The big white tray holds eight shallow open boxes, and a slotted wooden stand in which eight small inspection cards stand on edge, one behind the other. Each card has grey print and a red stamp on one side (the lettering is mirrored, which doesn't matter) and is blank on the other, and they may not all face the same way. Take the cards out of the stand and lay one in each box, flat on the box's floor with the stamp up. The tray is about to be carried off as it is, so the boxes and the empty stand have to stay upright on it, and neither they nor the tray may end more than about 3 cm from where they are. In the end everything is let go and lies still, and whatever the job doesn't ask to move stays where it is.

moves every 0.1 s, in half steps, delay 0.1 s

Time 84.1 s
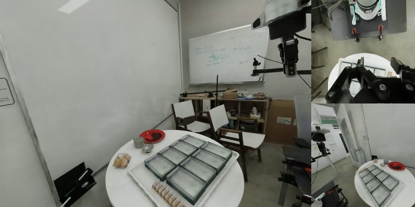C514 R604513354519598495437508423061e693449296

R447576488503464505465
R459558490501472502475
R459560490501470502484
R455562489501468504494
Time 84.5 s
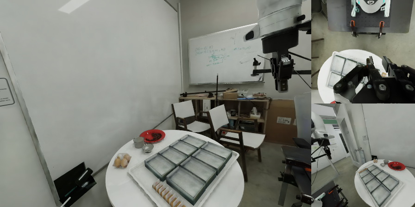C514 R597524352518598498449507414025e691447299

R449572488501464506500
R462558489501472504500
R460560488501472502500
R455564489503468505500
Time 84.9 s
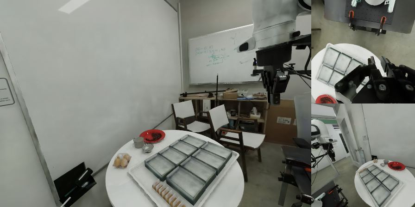C514 R591533351516599501462507408022e688445302

R448574486503464505500
R462558489501472502500
R462562489501472502500
R455564491503468503500
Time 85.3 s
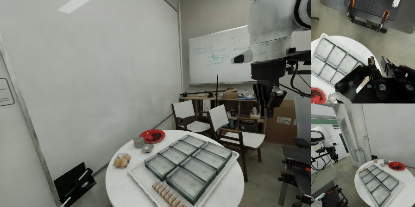C514 R584543348513599503475506403022e684443306

R449572490503464503500
R461558491504470501500
R459562490504470501500
R455566491503468503500
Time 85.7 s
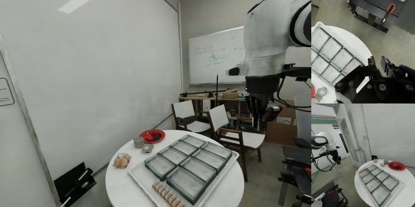C514 R578552346511599505488506401022e677441309

R447574489503464505500
R459558492501472502500
R457562492501470502500
R452566493501468502500
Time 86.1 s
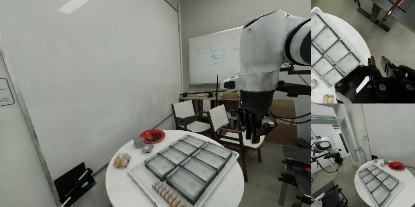C514 R572562345508599507502507400022e668440313

R445574491503464503500
R457560492501472502500
R455562491501470502500
R447564491501468502500
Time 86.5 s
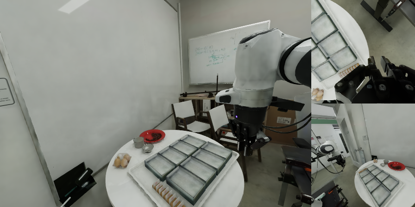C514 R566571343505600509516508402022e658439317

R438570492503464505500
R448556492501472502500
R444562495501470502500
R439564498501468502500
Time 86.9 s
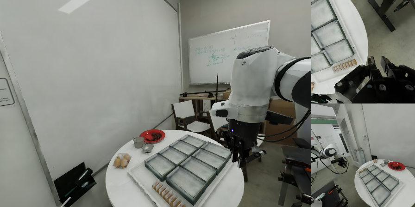C514 R560581342501599510530509405022e647440320

R431572498501464504500
R443558499501472502500
R439564504501472502500
R438562510501470502500
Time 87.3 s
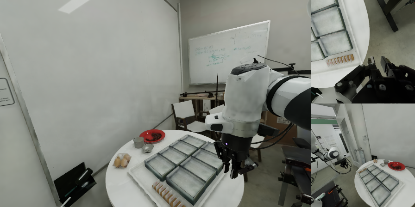C514 R553590341498599511543510410022e636443325

R437560514501470504500
R443556515501474502500
R455542516501480502500
R459534517501480502500
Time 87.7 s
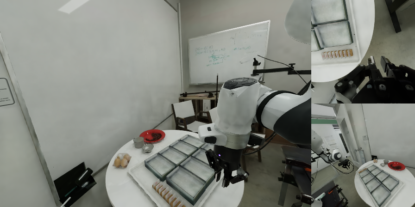C514 R546598341495599510553511416022e626448329

R463526518501480502500
R465520518501480504500
R469518517503480505500
R473516518503482505500
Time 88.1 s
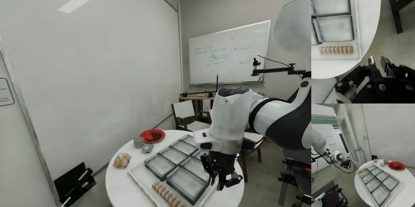C514 R543602342494599510560511421022e621451331

R475516519501484502500
R475514517501484502500
R473514518501484502500
R478510515501488502500
